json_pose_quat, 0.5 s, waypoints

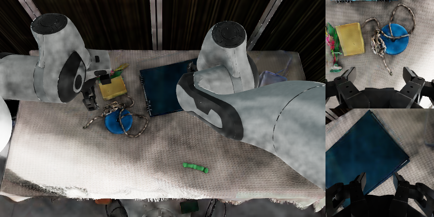R 593 -106 149, 19 -1 -98, -36 -93 -6, 51. L 497 254 164, -2 0 -100, -95 -31 2, 85. Camera 201 4 851, 37 3 -93, 9 -100 1
{"right": {"position": [0.593, -0.106, 0.149], "rotation": [0.014, -0.978, 0.183, -0.097], "gripper": 0.051}, "left": {"position": [0.497, 0.254, 0.164], "rotation": [0.005, 0.809, -0.588, -0.007], "gripper": 0.085}}

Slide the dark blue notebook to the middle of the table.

{"right": {"position": [0.723, -0.033, 0.064], "rotation": [0.019, -0.986, -0.110, -0.125]}, "left": {"position": [0.584, 0.258, 0.101], "rotation": [0.003, 0.847, -0.532, -0.003]}}
